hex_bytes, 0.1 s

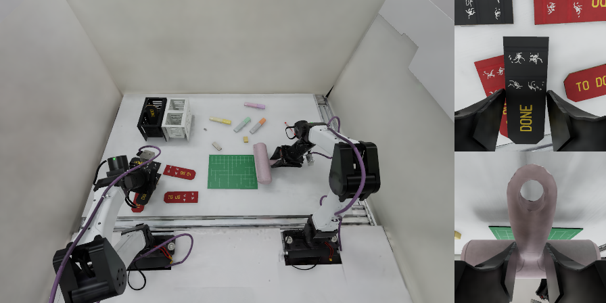R 210 795 429, -34 94 -2, 6 0 -100, 29. L -318 788 323, 15 84 53, 96 0 -27, 49. Camera 852, 0 85 52, 100 0 0

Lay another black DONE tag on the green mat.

800800800800800800FFF85987C8367B480288D910
